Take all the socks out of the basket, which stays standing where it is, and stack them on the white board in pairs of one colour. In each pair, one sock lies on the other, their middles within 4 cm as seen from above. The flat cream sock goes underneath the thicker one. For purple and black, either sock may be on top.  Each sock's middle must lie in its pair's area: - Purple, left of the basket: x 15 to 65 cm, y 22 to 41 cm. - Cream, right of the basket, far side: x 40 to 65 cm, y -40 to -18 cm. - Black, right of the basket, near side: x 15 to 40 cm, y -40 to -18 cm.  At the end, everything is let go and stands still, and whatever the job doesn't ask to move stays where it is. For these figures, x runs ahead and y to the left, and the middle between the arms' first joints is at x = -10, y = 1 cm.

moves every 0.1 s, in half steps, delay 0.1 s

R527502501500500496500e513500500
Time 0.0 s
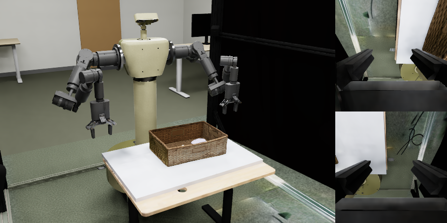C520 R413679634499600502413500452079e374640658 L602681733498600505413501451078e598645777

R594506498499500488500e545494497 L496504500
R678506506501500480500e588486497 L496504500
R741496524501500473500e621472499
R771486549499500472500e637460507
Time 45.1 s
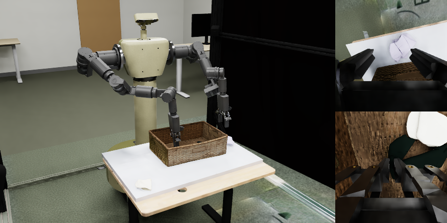C520 R514713678509599505534501406009e436623681 L590694713509600503529500404075e592645769

R495498497500500500492
R496498498500500500492
R498490499
R500478500
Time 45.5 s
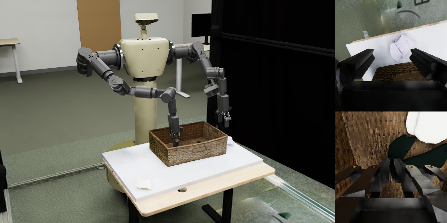C520 R513713677509600505534501406009e436623680 L590694713509600503529500404075e592645769

R500472500
R500470500
R500480500
R500494500
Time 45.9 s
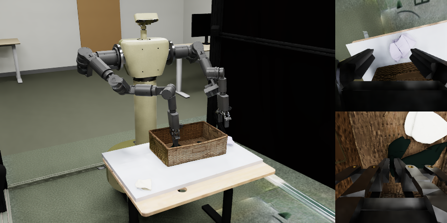C520 R513709677509600504535501406009e436622679 L590694713509600503529500404075e592645769

hold
hold
hold
R501474489e498490490
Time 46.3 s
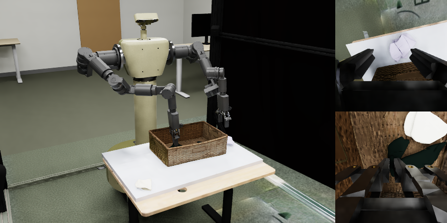C520 R513708677509600504535501406009e435620677 L590694713509600503529500404075e592645769

R501404460496496495492e492462468
R496322432491492491492e479432441
R479270421485488490492e471408430
R459260428481486490492e466400436
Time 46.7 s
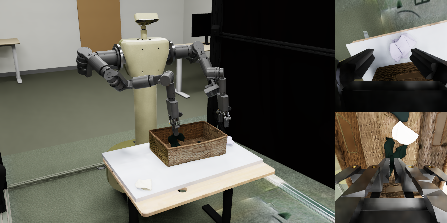C520 R512682668512599501538496408009e433612671 L590694713509600503529500404075e592645769

R447294447480488491492e466410450
R458368468485492494492e474440468
R482448486494496499492e490476488
R496492495
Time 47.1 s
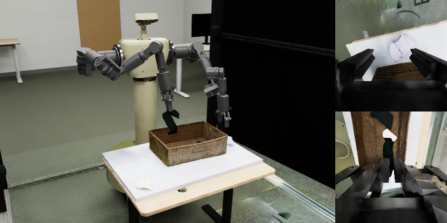C520 R503646658518598490545483412009e428596662 L590694713509600503529500404075e592645769

hold
hold
hold
hold
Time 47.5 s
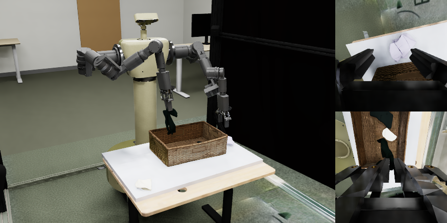C520 R503647658518598490545483412009e428596662 L590694713509600503529500404075e592645769

hold
R486498488e486506488
R445498459501498498492e449518464
R396498431e408530439
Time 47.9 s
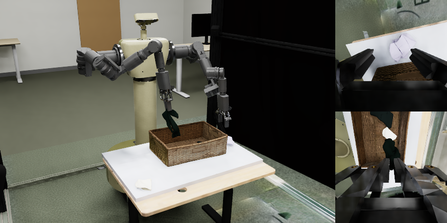C520 R501646656518598490545483413009e424597660 L590694713509600503529500404075e592645769

R366504420497498501492e383534435
R367506431495498502492e387530449
R405506456495500502492e418520470
R459504483e465508488
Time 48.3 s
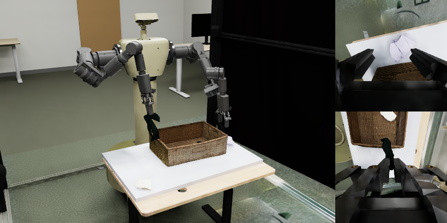C520 R474647641518598488547481414009e405602649 L590694713509600503529500404075e592645769

R491500495
hold
hold
hold
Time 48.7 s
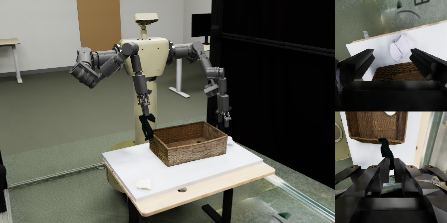C520 R473647640518598487547480414009e402603648 L590694713509600503529500404075e592645769

hold
hold
R495522488498502499492e488516498
R481572458491510495492e452552497
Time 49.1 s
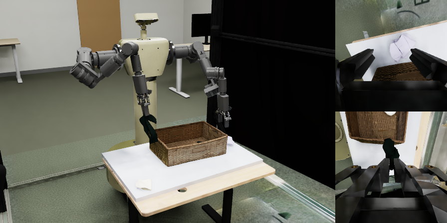C520 R473648640518598487547480414009e400605648 L590694713509600503529500404075e592645769

R460624438481514492492e411588500
R442646442480514491492e390602511
R438632463483508493492e393588518
R454586484488504496492e425554517
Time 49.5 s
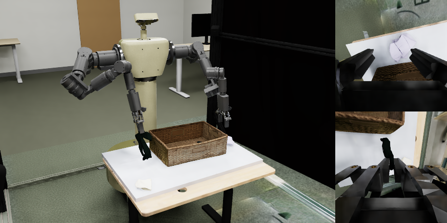C520 R463675629522594473538466414009e384620649 L590694713509600503529500404075e592645769

R480536496e468522508
R496506498
hold
hold
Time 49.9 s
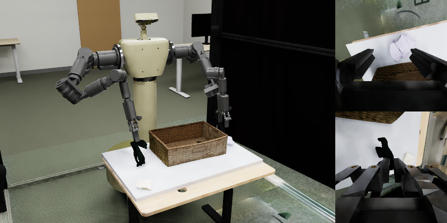C520 R461679628523593470537464414009e377625651 L590694713509600503529500404075e592645769

hold
hold
hold
R482546534509500505492e486518509
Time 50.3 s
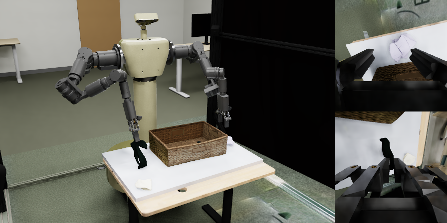C520 R461679628523593470537464414009e376626651 L590694713509600503529500404075e592645769

R440642613531500514492e457552529
R402702684548498521492e433574548
R410658665541500517492e441558543
R456566578519500508492e471526521
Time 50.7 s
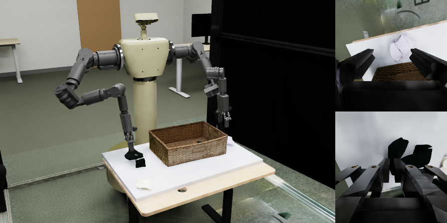C520 R448707653513599492539487409009e369635656 L590694713509600503529500404075e592645769

R490512515
hold
hold
hold
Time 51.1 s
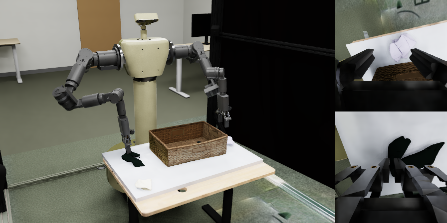C520 R444712659512599497539493408009e366638659 L590694713509600503529500404075e592645769

hold
R500500500500500500524
R500500500500500500524
R500500500500500500522
R500500500500500500506
hold
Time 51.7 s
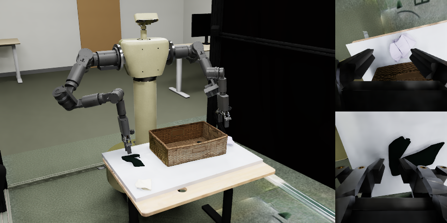C520 R444712659512599497539493408031e366637658 L590694713509600503529500404075e592645769

hold
hold
R500488500
R497476501
R497472501
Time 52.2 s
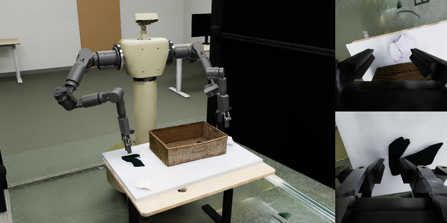C520 R444710659512599497540492408031e366637658 L590694713509600503529500404075e592645769

R497472501
R500472500
R500472500
R500476500e501474485
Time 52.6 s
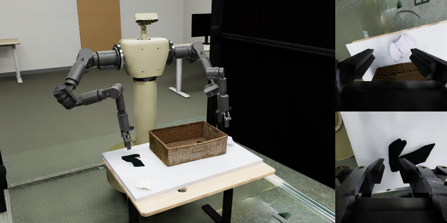C520 R444704659512599497540492408031e366634656 L590694713509600503529500404075e592645769

R498486499e498478487
R498496499
hold
hold
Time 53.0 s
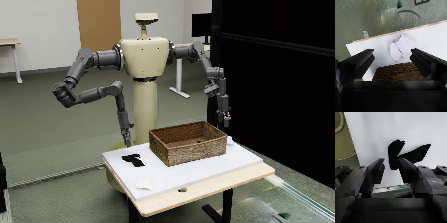C520 R444702659512599497540492409031e368631654 L590694713509600503529500404075e592645769

hold
R522484498501502498500e519494494
R578442494504502493500e564476482
R636390495506500485500e612450473
R655356510507496483500e633428476
R638358526507492488500e624422484
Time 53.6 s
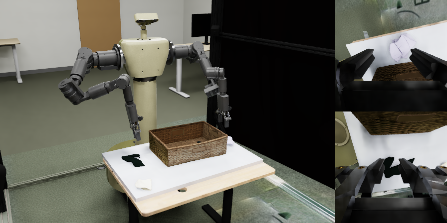C520 R462687658518598500538493408031e381625651 L590694713509600503529500404075e592645769

R590400527506494492500e586442496
R535458514e534476500
R505492503
hold
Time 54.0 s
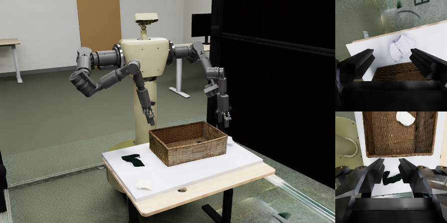C520 R478670662523597504541494409031e396615650 L590694713509600503529500404075e592645769

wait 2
R516504500499502497500e507504504
R556512498503508490500e523514512
R605522499508514481500e542528523
R644534497510520476500e558540536
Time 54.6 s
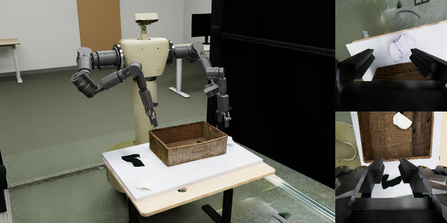C520 R486672662528596504537494407031e400618652 L590694713509600503529500404075e592645769

R667546496512526473500e571548549
R673560499511528472500e575552563
R664572503509528475500e577552573
R647584513509526480500e577546582
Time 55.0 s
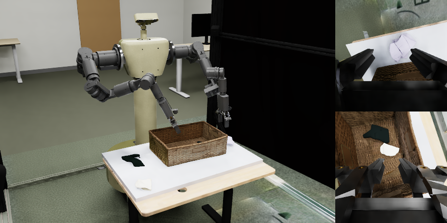C520 R520682660547588504517496402031e413627662 L590694713509600503529500404075e592645769

R625590526506522485500e569538582
R598588537504518488500e560530579
R575576542502514492500e546522570
R551558541503508495500e534514555
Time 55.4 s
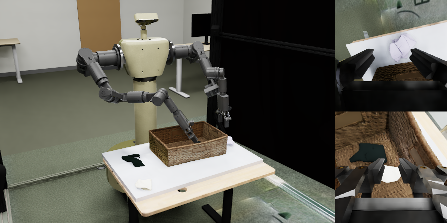C520 R546703666556583498499499400031e427635679 L590694713509600503529500404075e592645769

R530534529e521508534
R510514512e507504513
R503502504
hold
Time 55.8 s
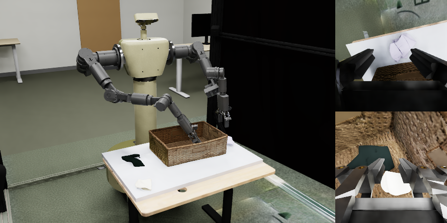C520 R549707670557582499498500400031e431636685 L590694713509600503529500404075e592645769

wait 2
R507510499
R512520499
R513522500500502500500
R513518500
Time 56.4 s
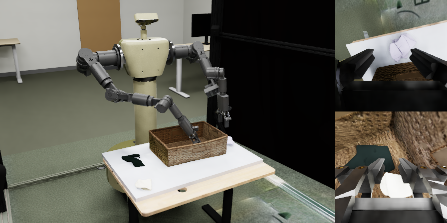C520 R551710670557582498497500400031e433635686 L590694713509600503529500404075e592645769

R511516501501500503500
R511514501
R511512501
R509514500
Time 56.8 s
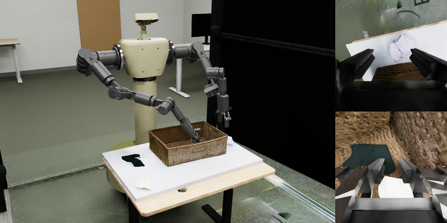C520 R554713669557582498497500400031e437631688 L590694713509600503529500404075e592645769

R509510500
R504506502500502500468
R499504502500502500468
R498502499499500502479
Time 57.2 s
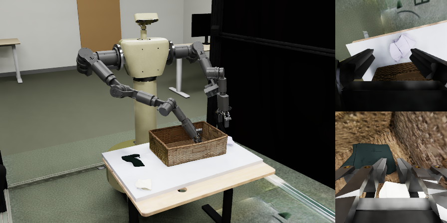C520 R557712670558581498496500400010e439629690 L590694713509600503529500404075e592645769

R491512500500498504491
R496504500499498502491
R496504500500500500491
R496492500
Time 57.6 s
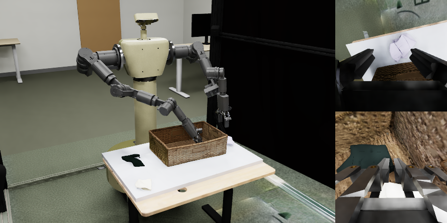C520 R556713670558582498496500400010e439629689 L590694713509600503529500404075e592645769

R496480500
R496476500
R498474499
R498482499
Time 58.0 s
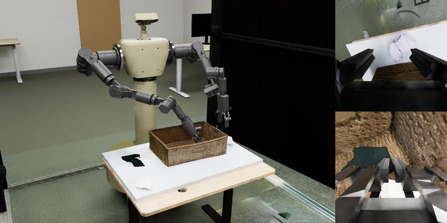C520 R555710670557582498496501400009e437630688 L590694713509600503529500404075e592645769

R498494499e500490491
Re501490494
hold
hold
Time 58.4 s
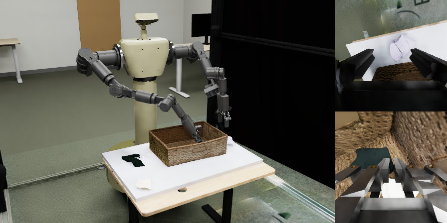C520 R555708670557582498497500400009e437629687 L590694713509600503529500404075e592645769

hold
R500496500e501496498
R496486503507500499491e497500494
R491472504514500499491e489504487
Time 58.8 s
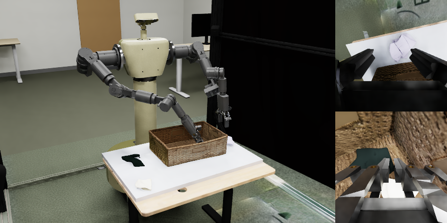C520 R554707670557582500496502400009e436630685 L590694713509600503529500404075e592645769

R486456506520502497491e482510479
R478436507526500494491e472514472
R469420504529498493491e465516468
R459402501528494490491e461516463
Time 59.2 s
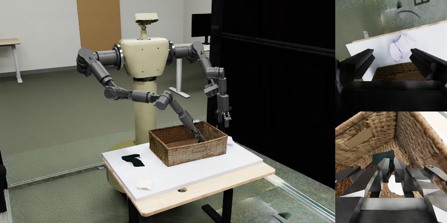C520 R551696672559579512497517402009e432631681 L590694713509600503529500404075e592645769

R445386500525490486491e454516462
R427376497524486485491e448518461
R409372497517482484491e446516460
R393372497511480483491e442514460
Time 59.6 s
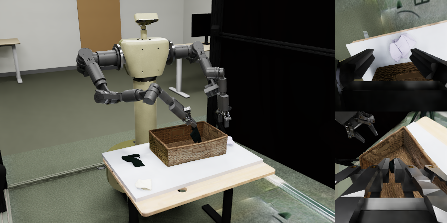C520 R535667672565568533510536407009e421635673 L590694713509600503529500404075e592645769

R375382501504478484491e441512462
R359398504498474487491e439510465
R351420507490472490491e441506466
R349440510485474494491e441506471
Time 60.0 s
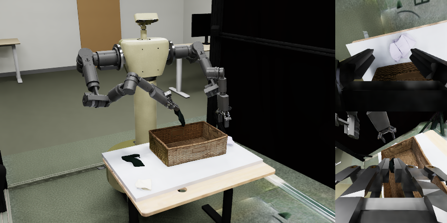C520 R511647672565562544528534410009e411637666 L590694713509600503529500404075e592645769

R353460512481476497491e445504475
R364478509479478500491e450502478
R380494508478482502491e456500481
R401500506480484503491e463500485
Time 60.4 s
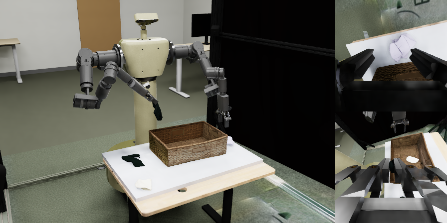C520 R481640674559567545544520413009e400638661 L590694713509600503529500404075e592645769

R427504504486488504491e474498489
R458504502492494502491e485498494
R484502500e495500497
hold
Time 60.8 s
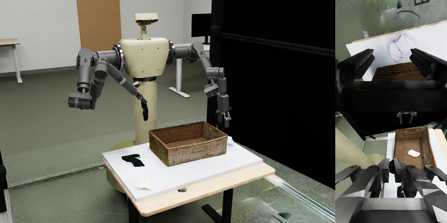C520 R468640675554572543550514414009e395638659 L590694713509600503529500404075e591645769

hold
hold
hold
hold
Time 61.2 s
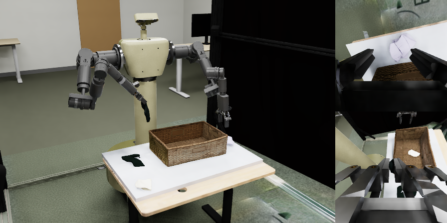C520 R468640675554572543550513414009e395638659 L590694713509600503529500404075e591645769

hold
hold
hold
hold
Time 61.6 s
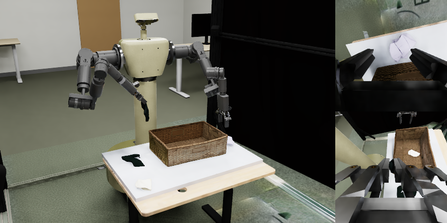C520 R468640675554572543550513414009e395638659 L590694713509600503529500404075e591645769

hold
hold
hold
hold
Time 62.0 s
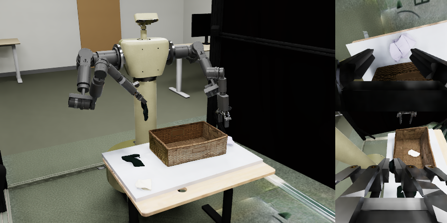C520 R468640675554572543550513414009e395638659 L590694713509600503529500404075e591645769

hold
hold
hold
hold
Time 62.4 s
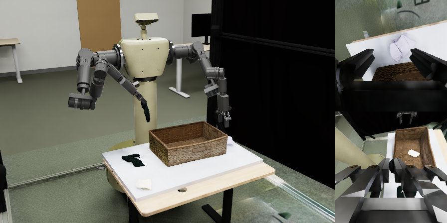C520 R468640675554572543550513414009e395638659 L590694713509600503529500404075e591645769

hold
hold
hold
hold
